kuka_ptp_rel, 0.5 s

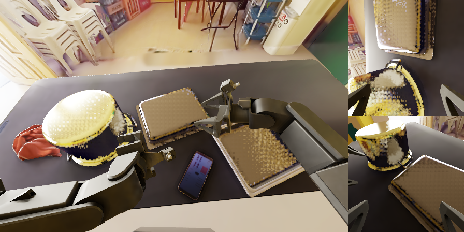R joints -49 22 40 -41 -48 63 22, 570 -107 196, 26 88 -39, 91 -36 -20, 96. L joints 58 -28 -100 97 15 19 -71, 472 87 154, 71 6 -70, -67 -24 -71, 94. Camera 322 -28 564, 55 3 -84, 0 -100 -3

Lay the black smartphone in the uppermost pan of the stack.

R: PTP_REL {A1 -4.14, A2 -0.55, A3 4.70, A4 1.74, A5 14.36, A6 7.27, A7 -8.60}
R: GRIP(99.3)
L: PTP_REL {A1 0.12, A2 -12.18, A3 -1.17, A4 15.35, A5 -6.48, A6 1.56, A7 2.82}
L: GRIP(94.9)
